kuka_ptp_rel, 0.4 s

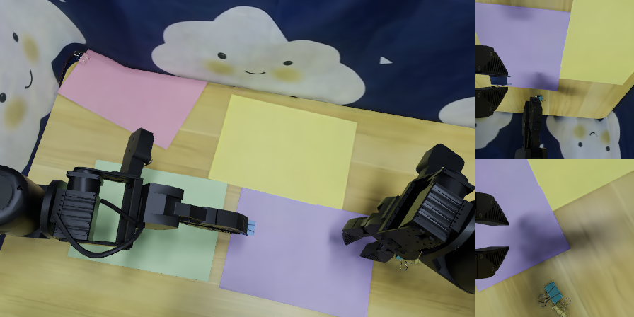R joints -56 -69 75 -138 -162 -8 -82, 265 -177 89, -11 10 -99, -46 -89 -4, 30. L joints -13 86 -37 -143 148 24 22, 247 49 171, 6 -81 -59, 7 -58 81, 16. Camera 174 33 793, 29 6 -96, 19 -98 0

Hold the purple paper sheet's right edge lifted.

R: PTP_REL {A1 1.94, A2 -8.65, A3 2.85, A4 -7.96, A5 8.03, A6 10.63, A7 2.45}
R: GRIP(28.5)
L: PTP_REL {A1 -2.42, A2 2.62, A3 2.26, A4 4.06, A5 1.45, A6 10.86, A7 -4.51}
L: GRIP(14.9)
